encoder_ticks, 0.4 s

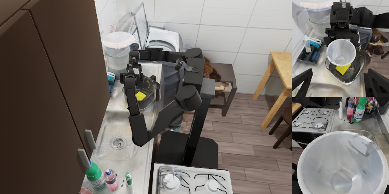R joints -66 27 52 -91 -93 45 67, 510 12 455, -18 84 -51, 98 22 1, 62. L joints 61 -41 -31 114 95 -13 -72, 495 88 534, 20 -86 -47, -97 -23 1, 99. Torso joints 12. Base. Camera 154 1114 1470, 16 -67 -73, -97 -24 0
1301,2350,2639,1010,985,2556,2809,62,2739,1582,1690,3347,3126,1902,1228,99,12,0,0,2048

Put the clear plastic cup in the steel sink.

1301,2350,2640,1010,985,2556,2808,21,2755,1580,1666,3346,3131,1902,1243,100,12,0,0,2048
